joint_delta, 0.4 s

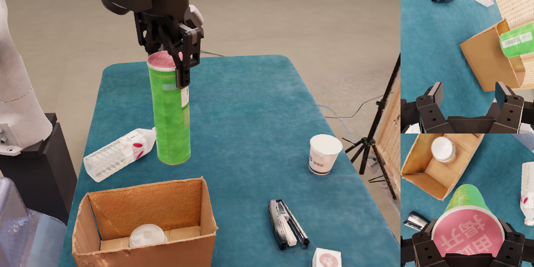R joints -4 -14 30 -124 5 111 119, 431 -22 353, 0 -3 -100, -64 77 -2, 63. L joints 19 2 -1 -143 -60 109 34, 424 197 196, 6 -84 -54, -38 -52 77, 62. Camera 466 -561 660, 2 77 -63, 100 -4 -1

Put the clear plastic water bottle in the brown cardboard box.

R494464462461527512434460 L475482488496590593237501
